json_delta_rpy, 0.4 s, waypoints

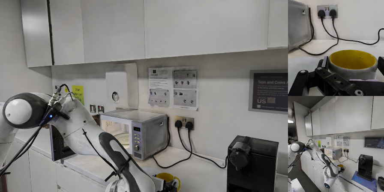R 582 -359 88, 99 12 2, 12 -99 -2, 88. Camera -122 -770 564, 80 59 -13, 59 -81 -2

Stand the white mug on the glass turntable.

{"arm": {"position": {"x": 7.6, "y": 3.1, "z": -6.0}, "rotation": {"roll": -1.5, "pitch": 1.3, "yaw": -0.4}}}
